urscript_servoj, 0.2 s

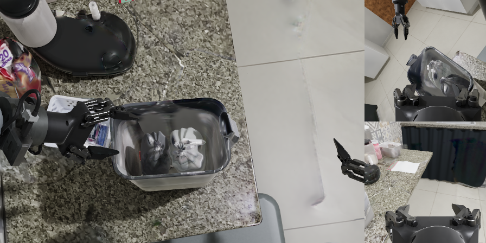R joints 44 -61 -106 139 42 -19 -16, 310 -328 243, 81 22 -54, 27 -96 2, 89. L joints 118 17 -80 -120 -24 -24 47, 340 102 347, -4 -73 -68, -58 57 -58, 77. Camera 115 33 1337, 23 -3 -97, -14 -99 0
servoj([0.7684, -1.0589, -1.8431, 2.4285, 0.7286, -0.3288, -0.2838]) # right
rq_move(0) # right
servoj([2.0589, 0.2993, -1.3966, -2.0870, -0.4264, -0.4224, 0.8277]) # left
rq_move(36) # left

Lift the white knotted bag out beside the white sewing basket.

servoj([2.0543, 0.4854, -1.4284, -2.0278, -0.4442, -0.4334, 0.8740]) # left
